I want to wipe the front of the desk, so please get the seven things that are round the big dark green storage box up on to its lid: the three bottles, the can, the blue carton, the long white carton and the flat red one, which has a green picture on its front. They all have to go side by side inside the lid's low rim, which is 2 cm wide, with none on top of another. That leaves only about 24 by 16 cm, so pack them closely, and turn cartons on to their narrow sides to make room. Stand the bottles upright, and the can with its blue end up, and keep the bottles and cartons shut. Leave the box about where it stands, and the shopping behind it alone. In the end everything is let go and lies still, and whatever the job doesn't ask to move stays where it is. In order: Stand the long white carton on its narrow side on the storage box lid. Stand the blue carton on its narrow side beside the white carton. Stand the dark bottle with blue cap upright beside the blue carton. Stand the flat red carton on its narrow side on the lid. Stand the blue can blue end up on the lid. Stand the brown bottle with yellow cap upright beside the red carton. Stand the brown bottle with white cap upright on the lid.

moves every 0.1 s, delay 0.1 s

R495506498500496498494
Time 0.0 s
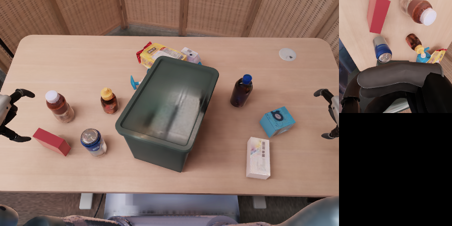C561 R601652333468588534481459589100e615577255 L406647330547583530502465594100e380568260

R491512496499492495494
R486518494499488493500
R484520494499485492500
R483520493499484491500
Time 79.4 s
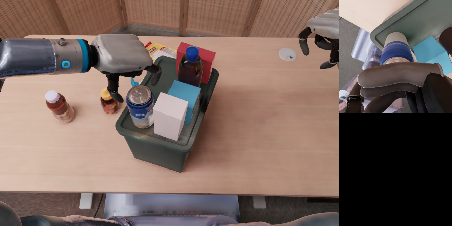C561 R582611348492598480453514587039e583524257 L480614330515596477585499552071e408528273

L476498520501494494500
L478500517499494495500
L481505515499494495500
L478508519500493493500
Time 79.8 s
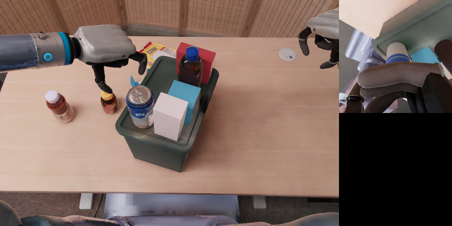C561 R582611348492598480453514587039e583524257 L473614336523595479581493558071e406530274

L473511523499491492500
L483507514499495495500
L487512513498495496500
L485517517498493495500
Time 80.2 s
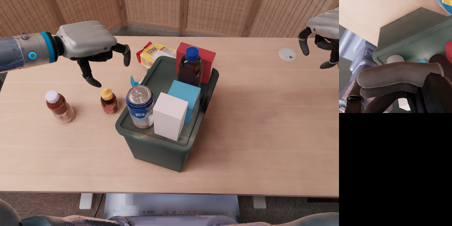C561 R582611348492598480453514587039e583524257 L465618344533593481575487565071e402535278

L480523520498490494500
L488514512499494495500
L492517510497494496500
L491524515497492497500
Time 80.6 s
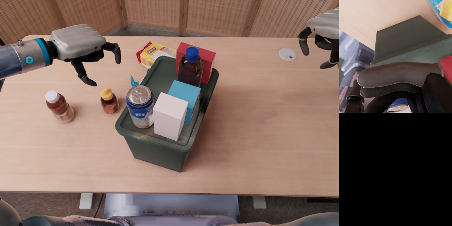C561 R582611348492598480453514587039e583524257 L458625350540590483567484573071e398543282

L488531517497490497500
L493519510498494497500
L495520509497494498500
L494527513497493500500
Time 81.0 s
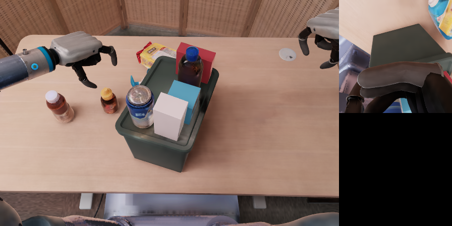C561 R582611348492598480453514587039e583524257 L455634356545588485558484580071e396551286

L492533513496492500500
L496521508497495499500
L496521509497494500500
L494527513498493501500
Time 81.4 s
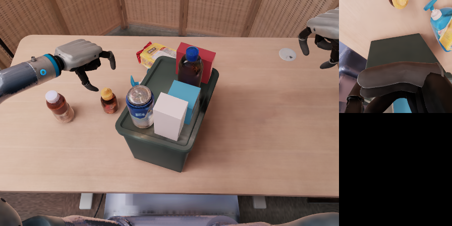C561 R582611348492598480453514587039e583524257 L452645361545588486551488585071e395559290

L493533513496492501500
L497521508497495500500
L497520509497495500500
L493526514498494502500
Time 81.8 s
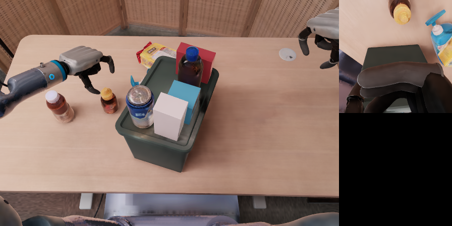C561 R582611348492598480453514587040e583524257 L449655365545588487543492590071e395566294

L493530513497493502500
L497520508497495501500
L497515508498496501500
L496514510499496502500
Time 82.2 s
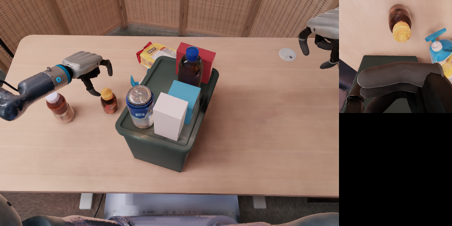C561 R582611348492598480453514587040e583524257 L446665370543589487536496593071e397573297

L496514508498496502500
L498511506498497501500
L498508505
L499507504499498501500
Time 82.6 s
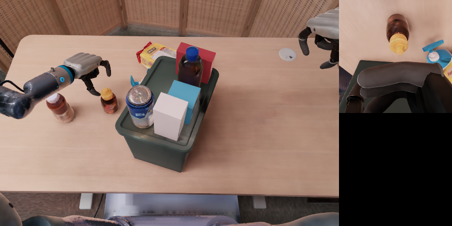C561 R582611348492598480453514587040e583524257 L444670373542590488531498595071e399577298

L499506504
L500504503
L499504503500499501500
L499505503499498501500
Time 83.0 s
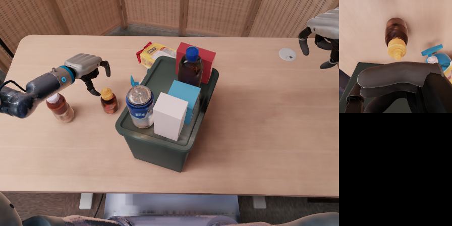C561 R582611348492598480453514587040e583524257 L443672375541591488529499596071e400578299

L500504503
L500502502
hold
hold
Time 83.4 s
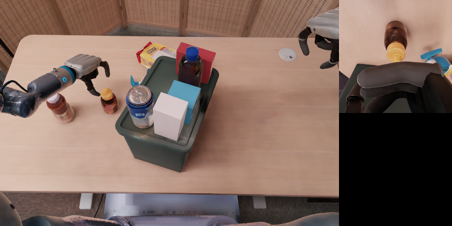C561 R582611348492598480453514587040e583524257 L442673376541591488528500596071e400580300

hold
L502510501
L502519501
L501515499
L500514499
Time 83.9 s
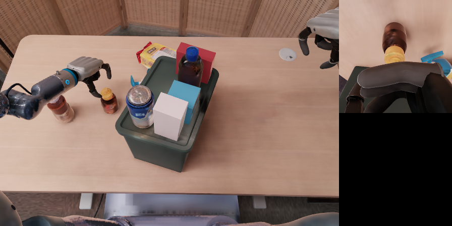C561 R582611348492598480453514587040e583524257 L443678376541591488528500596071e401583300

L499514501
L500516498
L500509499
L500507500
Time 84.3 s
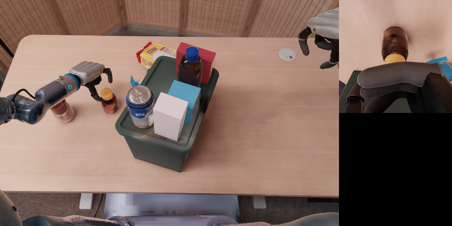C561 R582611348492598480453514587040e583524257 L443683376541591488528500596071e403588301

L500508500
L500508499
L500507499
L499506500
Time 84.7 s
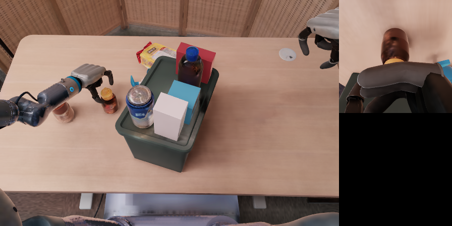C561 R582611348492598480453514587040e583524257 L443686376541591488528500596071e404591301

L500507499
L500507499
L500504500500500500460
L499501500500500500460
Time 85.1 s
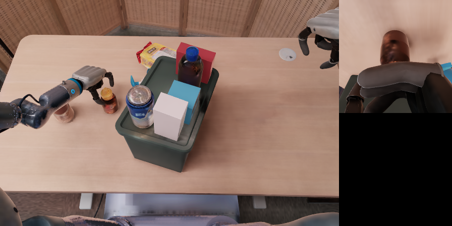C561 R582611348492598480453514587040e583524257 L443688376541591488528500596057e404593301

L499500500500500500461
L499500500500500500468
L499500500500500500468
L500500500501500501468
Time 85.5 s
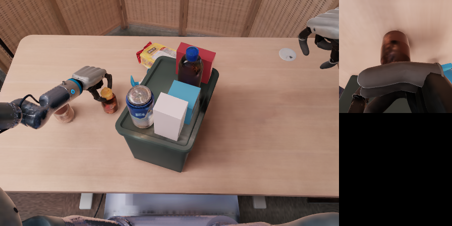C561 R582611348492598480453514587040e583524257 L443688376541590488528501596037e404593301

hold
hold
hold
hold
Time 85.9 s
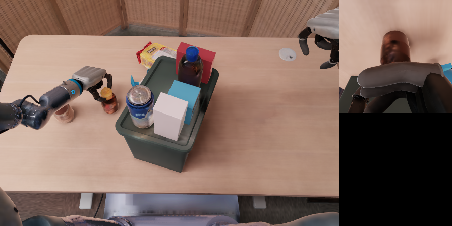C561 R582611348492598480453514587040e583524257 L443688376540591488528500596037e404593301

hold
L500491500
L500483500
L498471504
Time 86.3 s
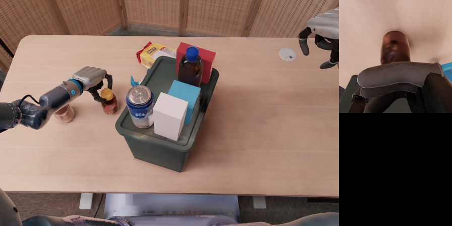C561 R582611348492598480453514587040e583524257 L443687375540591487528501596037e403591300

L497463506
L497452507
L496445508
L499441510
